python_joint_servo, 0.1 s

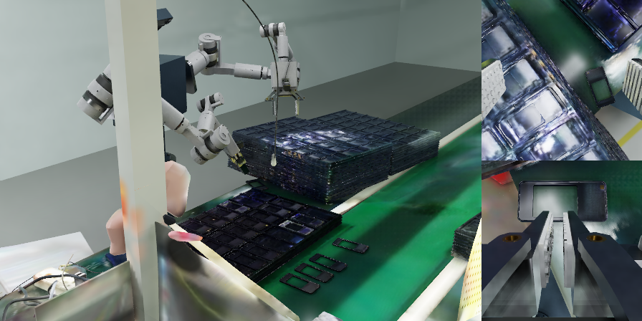R joints -34 115 29 -93 18 93 53, 262 156 78, 37 38 -85, 72 -69 1, 7. L joints 10 67 -61 -108 -86 111 -27, 413 197 302, 15 -31 -94, -90 -43 -1, 79. Camera 936 -1739 849, -32 88 -34, 94 34 0
right.servo_j([-0.600, 2.008, 0.514, -1.623, 0.309, 1.632, 0.919])
right.gripper.move(0.007)
left.servo_j([0.171, 1.161, -1.065, -1.890, -1.508, 1.933, -0.466])
left.gripper.move(0.079)

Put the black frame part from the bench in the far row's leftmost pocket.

right.servo_j([-0.599, 2.012, 0.511, -1.598, 0.308, 1.612, 0.918])
right.gripper.move(0.016)
left.servo_j([0.174, 1.158, -1.065, -1.889, -1.507, 1.933, -0.466])
left.gripper.move(0.081)
